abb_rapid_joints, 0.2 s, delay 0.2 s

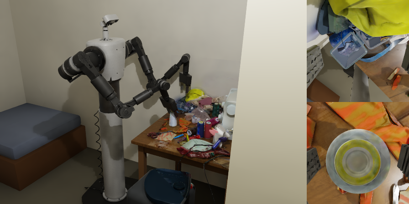R joints -56 101 47 -81 18 88 -4, 483 80 99, 26 33 -91, 79 -62 0, 79. L joints -119 -102 93 -108 16 139 -39, 477 434 179, -3 2 -100, 68 -73 -3, 80. Camera 996 -1736 878, -32 88 -34, 94 35 0
T_ROB_R: MoveAbsJ [-56.4,101.4,47.3,-80.8,17.6,87.7,-3.5], vmax, fine, tool0;
T_ROB_R: g_MoveTo 79.5;
T_ROB_L: MoveAbsJ [-119.0,-102.5,92.6,-108.1,15.5,138.9,-39.4], vmax, fine, tool0;
T_ROB_L: g_MoveTo 80.0;

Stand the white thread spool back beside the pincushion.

T_ROB_R: MoveAbsJ [-53.0,101.8,47.6,-83.8,19.9,92.5,-1.4], vmax, fine, tool0;
T_ROB_R: g_MoveTo 80.0;
